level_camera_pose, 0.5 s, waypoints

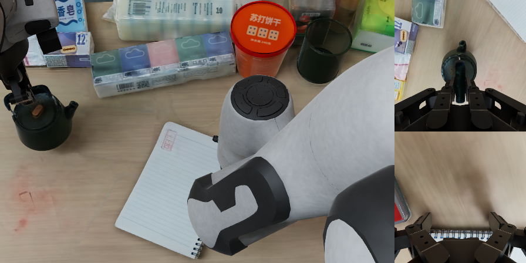R 72 888 321, 0 100 1, -38 0 -92, 85. L -263 720 420, 0 100 0, 36 0 -93, 15. Camera 898, 0 90 44, 100 0 0
R518722330500600501462500408085 L434680355500600500536500407015

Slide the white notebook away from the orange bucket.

R501722332500600500471500404085 L431680359500600500576500435000
